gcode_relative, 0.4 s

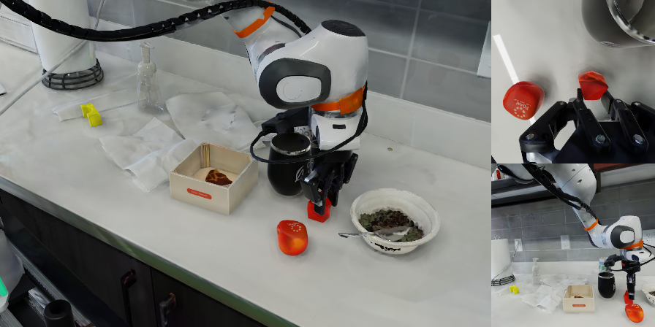R 540 -299 39, 0 0 -100, 100 -1 0, 30. Camera -157 -792 687, 58 59 -55, 72 -70 1

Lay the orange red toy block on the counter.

G91 G1 X0.0 Y-0.1 Z0.3 A-0.2 B-0.1 C0.1 S64.9
